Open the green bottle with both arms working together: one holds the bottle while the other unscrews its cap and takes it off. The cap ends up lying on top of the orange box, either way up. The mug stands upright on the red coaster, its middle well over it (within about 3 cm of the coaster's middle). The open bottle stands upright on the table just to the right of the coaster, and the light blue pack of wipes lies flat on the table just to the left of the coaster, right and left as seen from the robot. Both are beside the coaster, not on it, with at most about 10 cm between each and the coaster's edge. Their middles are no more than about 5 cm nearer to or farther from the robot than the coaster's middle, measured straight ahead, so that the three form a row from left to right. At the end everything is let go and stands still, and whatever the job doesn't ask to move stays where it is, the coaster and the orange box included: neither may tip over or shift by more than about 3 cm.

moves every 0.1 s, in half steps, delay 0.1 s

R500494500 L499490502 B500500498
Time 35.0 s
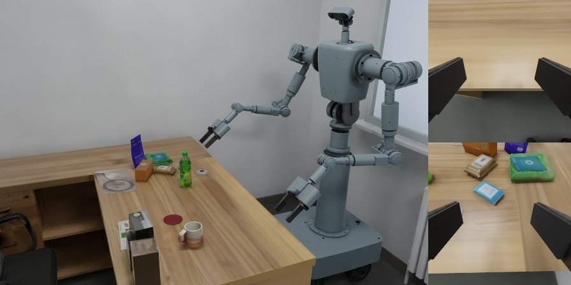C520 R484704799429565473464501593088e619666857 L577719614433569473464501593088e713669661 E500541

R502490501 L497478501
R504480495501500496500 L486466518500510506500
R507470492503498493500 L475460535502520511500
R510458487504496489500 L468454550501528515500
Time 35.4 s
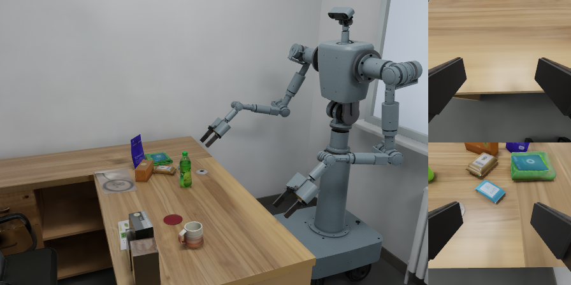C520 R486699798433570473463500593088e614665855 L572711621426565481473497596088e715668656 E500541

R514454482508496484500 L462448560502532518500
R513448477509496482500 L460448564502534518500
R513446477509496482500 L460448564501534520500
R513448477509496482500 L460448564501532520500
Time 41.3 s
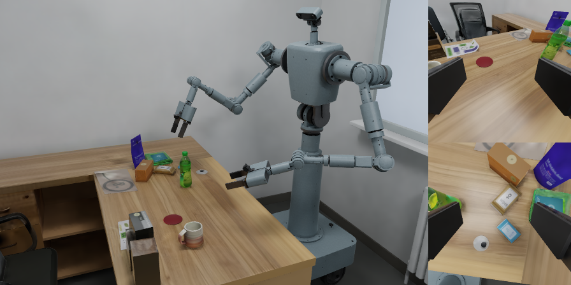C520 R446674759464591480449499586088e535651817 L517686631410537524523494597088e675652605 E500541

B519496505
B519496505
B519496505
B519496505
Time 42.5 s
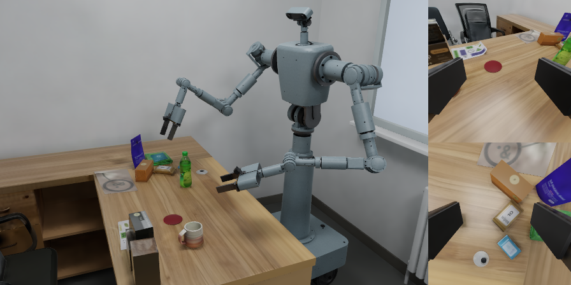C520 R432674748464591479446499584088e518651809 L506686622409537521520494598088e665652602 E500541

B519496505
B519496505
B519497505
B519497505
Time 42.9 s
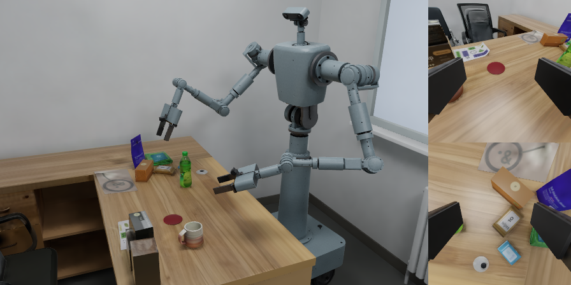C520 R428674745464591478446499584088e514651807 L503686620409537520519494598088e663652601 E500541

B519497505
B519497505
B519497505
B519497505
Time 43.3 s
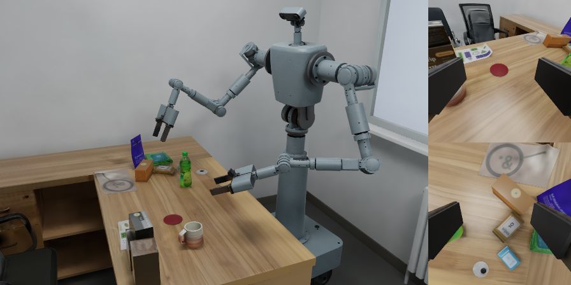C520 R423674741465591478445499583088e508651804 L500686617409537519518494598088e659652599 E500541

B519497506
B519497505
B519497505
B519497505
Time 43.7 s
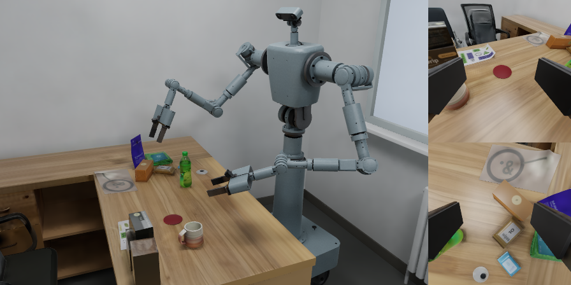C520 R419674738465591478444499583088e504651801 L497686614409537518517494598088e656652598 E500541

B519497505
B520497506
B520497505
B520497505
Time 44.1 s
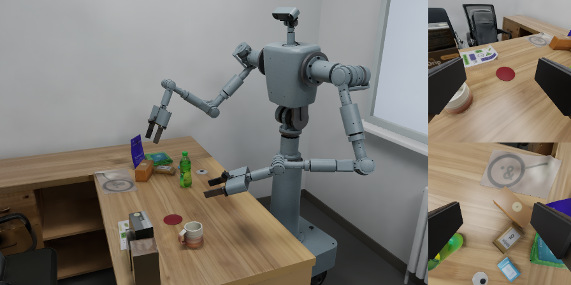C520 R414674734465591477443499582088e498651798 L493686611409537517516494598088e653652597 E500541

B519498505
B519498505
B514499504
B509499503
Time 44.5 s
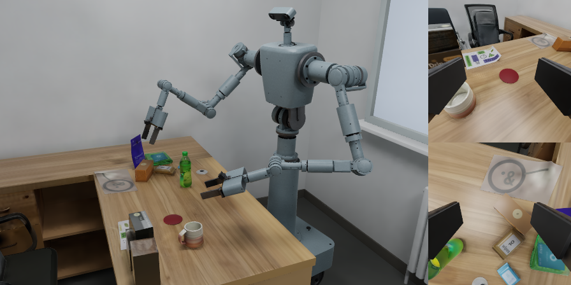C520 R410674731465591477442499582088e494651796 L490686609409537517515494599088e650652596 E500541

hold
hold
hold
hold
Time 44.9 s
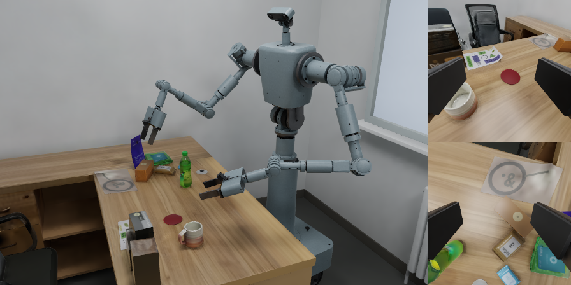C520 R409674731465591477442499582088e493651795 L489686608409537516515494599088e648653597 E500541

hold
L496516523499502497500e492510514
L481550587502510497500e473530542
L465584672503520499500e448550576
L455596748503528499500e428560606
L454580803501536503500e414556628
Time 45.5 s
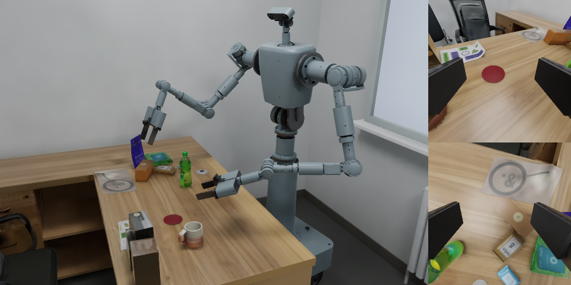C520 R409674730465591477442499582088e492651795 L484701640412539528528494596088e640659610 E500541

L459544823498538508500e410544635
L469510805498536511500e417528627
L479486750498532511500e430514605
L488482656499520509500e456504567
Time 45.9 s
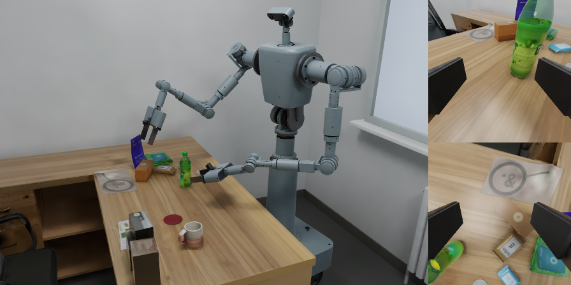C520 R409674730465591477442499582088e492651795 L477705705421533551554499584088e624667633 E500541

L494486561500506504500e482502526
L500498512
hold
hold
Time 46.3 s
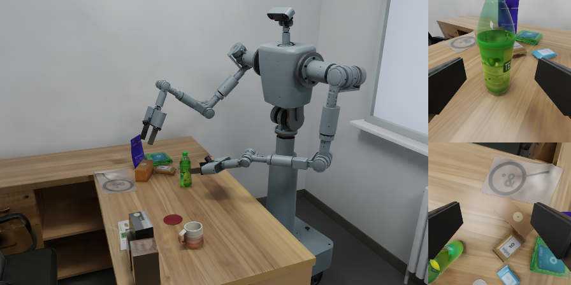C520 R409674730465591477442499582088e492651795 L476704709421532552555500584088e621667639 E500541

hold
R513498487498498499500e497500501
R547492456498494492500e489494498
R591488426499490483500e477484491
R624486416504488477500e466476487
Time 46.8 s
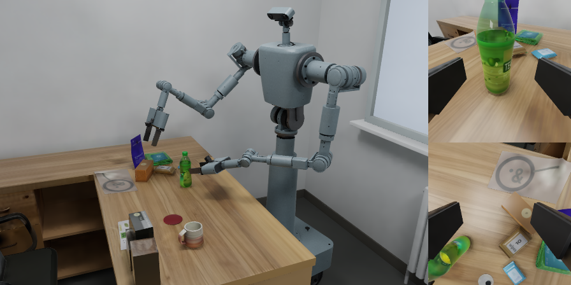C520 R424674720476594475439505579088e489649794 L476704709421532552555500584088e621667639 E500541

R650492428511488474500e460470485
R654500456520490475500e459466487
R642508491528492477500e458464489
R616508516529494482500e463466492
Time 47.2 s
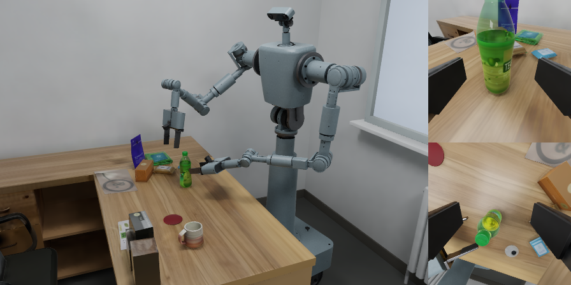C520 R453674712494599487435506576088e483644792 L476704709421532552555500584088e621667639 E500541

R581508527526496488500e471474494
R545506522517498494500e481482496
R515500509508500498500e492492498
hold
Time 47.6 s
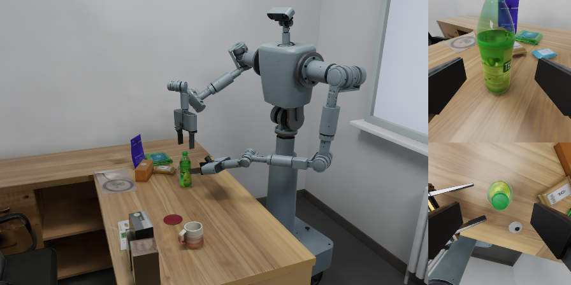C520 R465675716500600500434500575088e479640791 L476704709421532552555500584088e621667639 E500541

hold
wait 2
R497506501500500500494 L489506503
R496514500500500500494 L480510507
R495516497500500500487 L476512509
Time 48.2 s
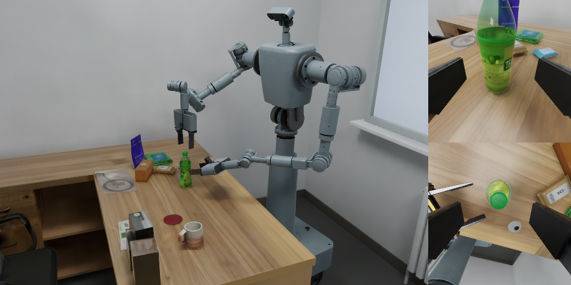C520 R464676716500600500435500576083e479640791 L475707709421533551555500584088e619667639 E500541

R497512498500500500487e517514494 L479508508
R497512501500500500487e523518493 L480508509
R499514497498500499487 L478510510
R499516497500500500490 L477510512
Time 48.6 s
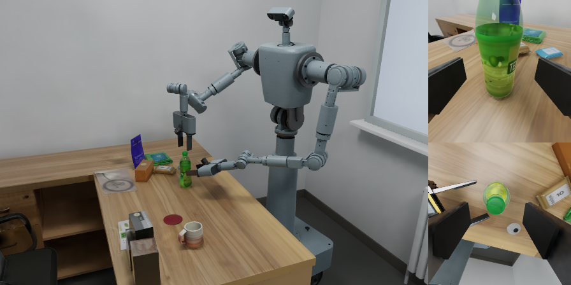C520 R463679716500600500435500576062e481642791 L471708711421533552555500584088e614665640 E500541

R498512499500500500495 L480506509
R500512500 L481506512
R500516500e519514495 L478508513
R500516500e520516493 L477508514
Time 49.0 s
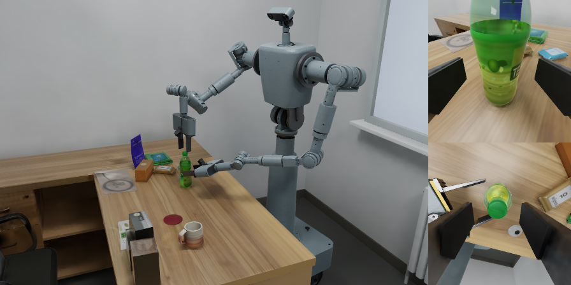C520 R462682716499600500435499576058e482643791 L466710714421533552555500584088e608664642 E500541

R503512499 L481506512
R502512501 L481506512
R500514500 L478508513
R500516500 L477508514
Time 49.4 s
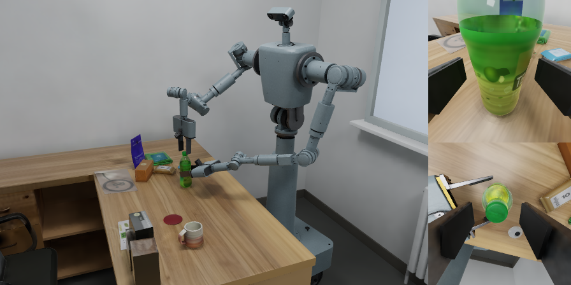C520 R462684716500600500435500576058e485645791 L462712717421533552555500584088e603662643 E500541

R502512501 L481504512
R502508501e516510493 L489502507
R500508500e517510491 L492502505
R503504499501500498494 L496502502500500500494
